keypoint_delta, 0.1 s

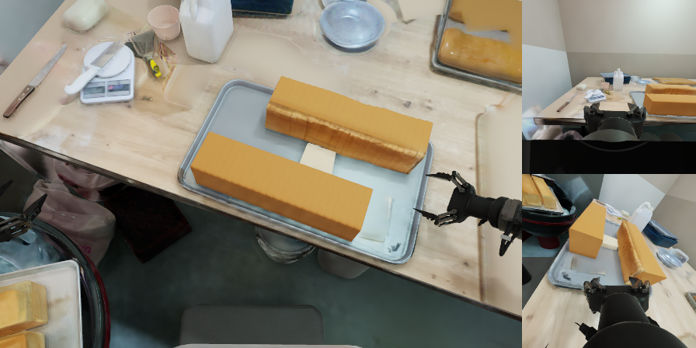R 404 862 362, -58 63 52, 34 -39 85, 89. L -490 716 307, 36 26 89, 93 -3 -37, 89. Camera 935, 0 90 43, 100 0 0

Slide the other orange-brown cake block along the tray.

R519500520504504505504498503
